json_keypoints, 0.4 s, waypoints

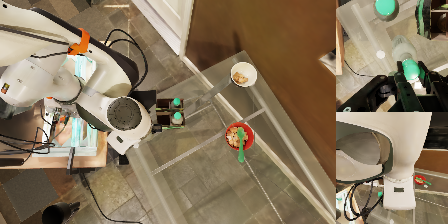R 303 -175 179, 0 3 -100, 100 3 0, 26. Camera 389 -272 956, 0 21 -98, 100 -1 0
{"arm": {"points": [303.0, -178.3, 299.4, 279.9, -175.7, 179.5, 325.7, -174.1, 179.4]}}

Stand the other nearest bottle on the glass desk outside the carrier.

{"arm": {"points": [300.7, -183.8, 281.0, 290.8, -184.0, 161.0, 310.8, -183.4, 161.0]}}
